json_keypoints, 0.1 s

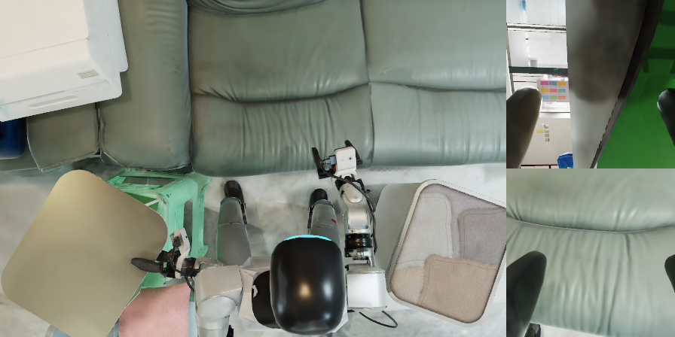R 266 -104 649, 76 27 -60, 23 -96 -14, 78. L -13 355 781, 16 99 -3, 2 -4 -100, 78. Camera 250 31 1895, -4 5 -100, 3 -100 -6
{"right": {"points": [175.0, -136.6, 720.7, 254.5, -57.3, 656.0, 277.2, -151.6, 642.6]}, "left": {"points": [-32.4, 236.7, 785.2, -11.8, 353.1, 732.0, -13.7, 356.8, 829.9]}}

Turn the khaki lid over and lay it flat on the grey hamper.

{"right": {"points": [175.0, -136.6, 720.7, 254.5, -57.3, 656.0, 277.3, -151.7, 642.6]}, "left": {"points": [-35.8, 238.2, 786.3, -16.2, 355.8, 735.7, -16.1, 357.2, 833.7]}}
